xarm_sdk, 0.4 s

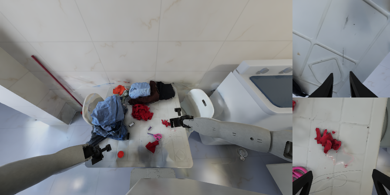R 482 -177 153, 37 6 -93, 14 -99 -1, 89. L 251 419 56, 0 2 -100, -88 -48 -1, 25. Base. Camera 161 61 930, 59 1 -81, 0 -100 -1
right.set_servo_cartesian([482.1, -177.3, 153.3, -179.6, -21.8, 8.0])
right.set_gripper_position(838)
left.set_servo_cartesian([250.8, 419.1, 56.1, -179.3, 0.8, -61.6])
left.set_gripper_position(236)
base.move(0.0, 0.0, 0.0)

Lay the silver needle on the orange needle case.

right.set_servo_cartesian([481.8, -177.2, 153.2, -179.6, -21.8, 8.0])
right.set_gripper_position(850)
left.set_servo_cartesian([259.2, 416.8, 51.3, -178.6, 0.0, -61.8])
left.set_gripper_position(246)
base.move(-0.2, 0.3, 0.0)
